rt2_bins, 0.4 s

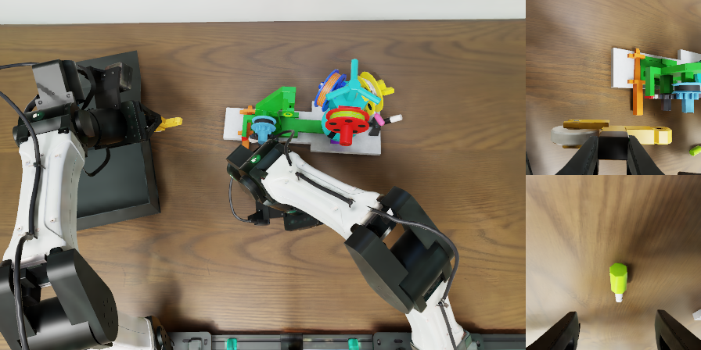R 267 -52 66, 5 -47 -88, 100 10 1, 46. L 398 251 196, 47 -47 -75, -7 -86 50, 16. Camera 42 40 915, 33 2 -94, 0 -100 -2

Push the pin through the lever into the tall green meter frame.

0 128 128 128 127 128 128 126 128 128 128 128 128 128 255
